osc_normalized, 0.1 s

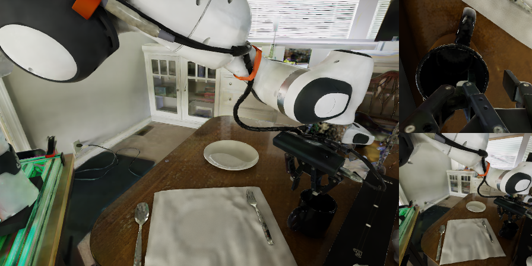R 706 -248 92, -2 4 -100, -20 98 4, 41. Camera 288 -525 473, 35 82 -45, 92 -39 0

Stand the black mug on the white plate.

[-0.002, 0.000, -0.015, 0.000, 0.000, 0.000, 0.09]
